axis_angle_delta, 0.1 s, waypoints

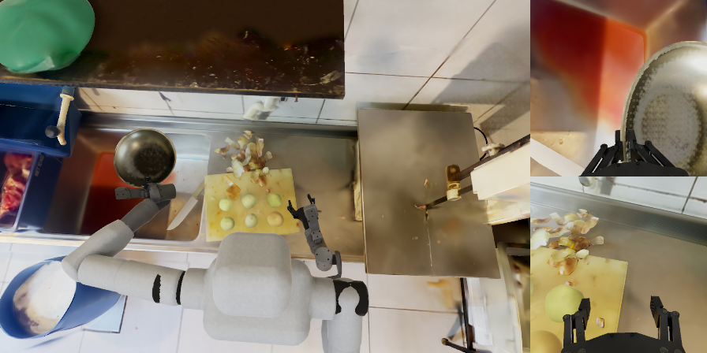R 327 -135 386, 88 30 -37, 34 -94 7, 71. L 368 508 315, 30 60 -74, 89 10 44, 6. Camera 44 -17 1550, 30 2 -95, 6 -100 0

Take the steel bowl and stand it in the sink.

right position: 0.0 0.1 0.0; rotation: -0.43 0.08 0.90 0.7; gripper: 7.2
left position: -1.1 1.4 -5.8; rotation: 0.19 0.47 0.86 1.4; gripper: 0.0
